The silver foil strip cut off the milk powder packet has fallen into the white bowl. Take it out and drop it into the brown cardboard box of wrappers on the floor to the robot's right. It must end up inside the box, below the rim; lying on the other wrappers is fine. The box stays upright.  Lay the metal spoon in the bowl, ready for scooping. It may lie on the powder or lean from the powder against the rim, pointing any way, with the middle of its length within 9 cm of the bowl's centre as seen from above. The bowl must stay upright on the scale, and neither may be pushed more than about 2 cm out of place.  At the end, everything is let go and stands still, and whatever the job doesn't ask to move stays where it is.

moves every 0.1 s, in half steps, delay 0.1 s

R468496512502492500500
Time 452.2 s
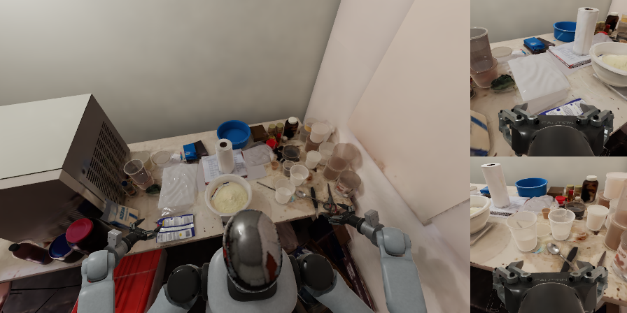C551 R610740360457557570587506548101e619701221 L395742347526557578595497470101e404699204

R439494523504486502500
R405488533504480502500e538470535
R389486537504476502500e549458546
R375488533504472500500
R373486533504474500500
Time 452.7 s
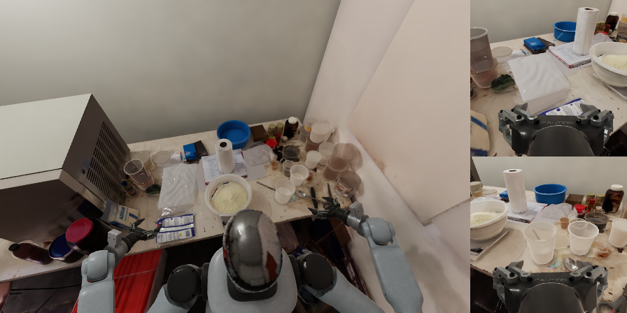C551 R587737368445554564578505563101e628697231 L395742347526557578595497470101e404699204

R367484530504474502495
R366486528504472500495e557468594
R368490524502474498486e555460608
R367496518500474498489
R367498516502474498482
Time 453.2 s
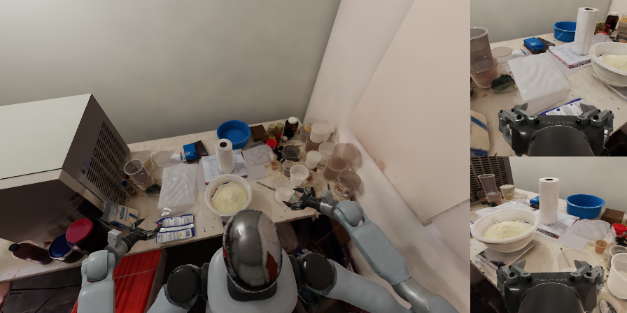C551 R553733376432552552562503579088e640692256 L395742347526557578595497470101e404699204

R367498514502474496487
R366498510503476494482
R368498506503476492487
R367500500501476488482
R369500500504478486487
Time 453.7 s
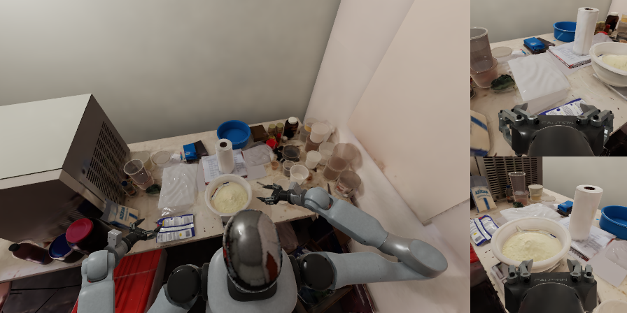C551 R519733379426555537544498590063e642685295 L395742347526557578595497470101e404699204

R368502496506478485482
R370506492506478483487
R370512490506480481486
R372518490509482479491
R386530490509486477495e365426628
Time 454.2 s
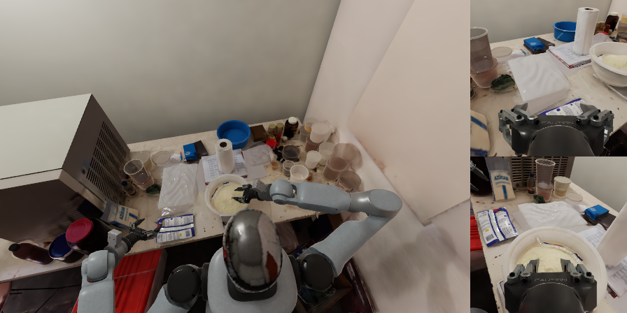C551 R485736378430566528526487596039e623674336 L395742347526557578595497470101e404699204

R398540491509490475500e354418607
R431548506509494473500
R452552510509498473500
R478530511506502485500e433464524
R492510501e475472503
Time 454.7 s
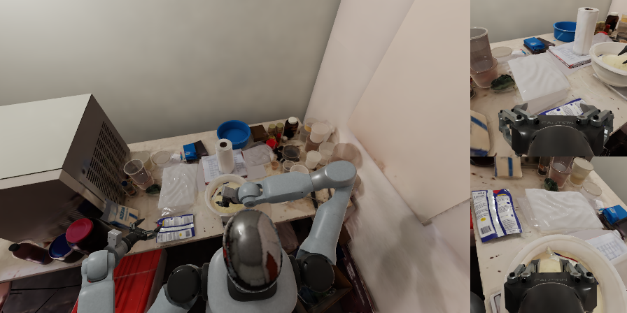C551 R467746377443577529518476596038e596663356 L395742347526557578595497470101e404699204

R503498506
hold
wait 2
R491516509
R480530518
R475542521498502500500e452482514
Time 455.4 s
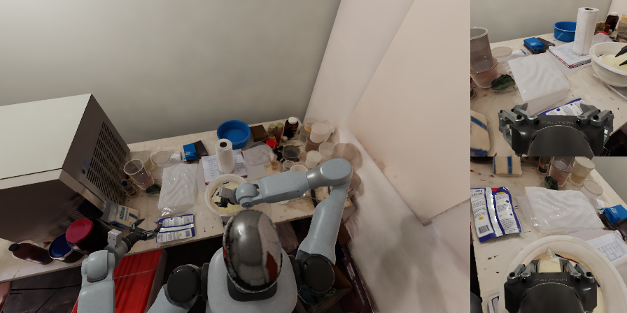C551 R466749379443576530518475595038e591660358 L395742347526557578595497470101e404699204

R475542521e444472511
R483534522
R486528518500504498500
R488520513e467484504
R491516507e470474498
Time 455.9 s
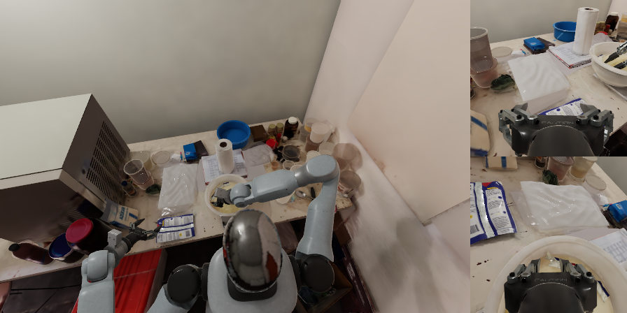C551 R461757383444577531520477595038e581658361 L395742347526557578595497470101e404699204

R495508507
R494504503
R494502499500498502462
R494500499500498502462
R500500500500500500474e489482495
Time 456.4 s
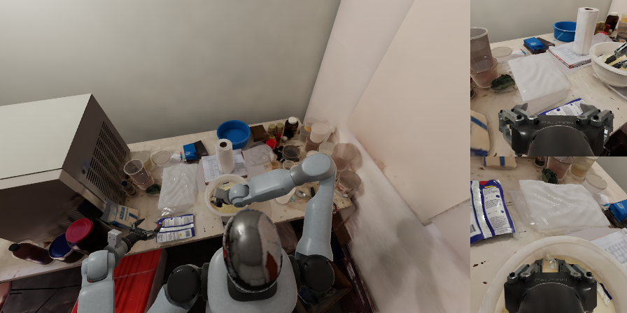C551 R460758384444577531519476595023e578655361 L395742347526557578595497470101e404699204

R500500500500500500478e489480495
R502494500500500500478
R504486500500500500478
R510460501
R514436502
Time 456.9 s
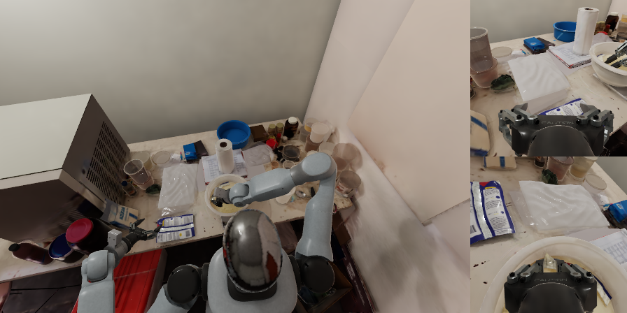C551 R461755384444577530519477595022e579650358 L395742347526557578595497470101e404699204

R516418504
R518412502e522426450
R510444503e507444463
R503478506
R504502500
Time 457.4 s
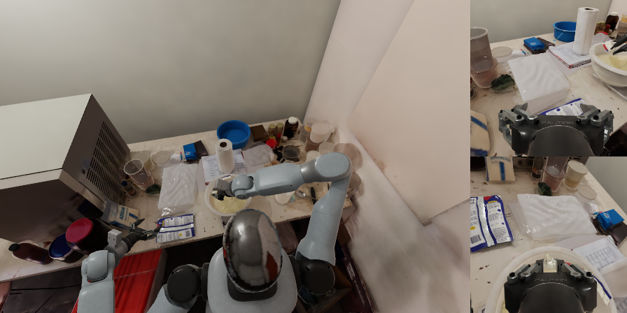C551 R464740385444577531519476595022e584641351 L395742347526557578595497470101e404699204

hold
hold
R520474502499498508490
R540448503500496518490
R575436511501500522490
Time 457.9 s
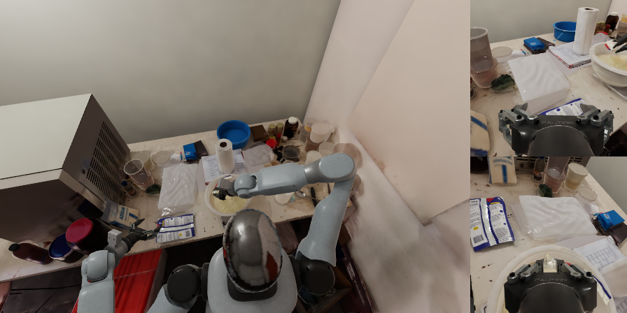C551 R467735385438573530519477595022e593642346 L395742347526557578595497470101e404699204

R598440506501500522490e635514416
R616452506501504522490e644532399
R627464504500506520490
R629476496500508520490
R629478496502512518490
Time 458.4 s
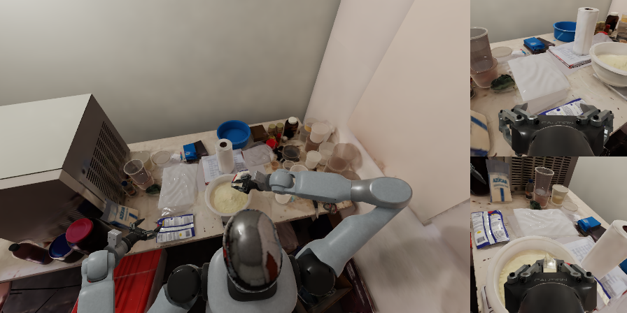C551 R498723387426559533526480594022e626656320 L395742347526557578595497470101e404699204

R628480490502514516490
R627476487504516517490
R627478483504520515490
R625480479506520515490
R622486475506520513490
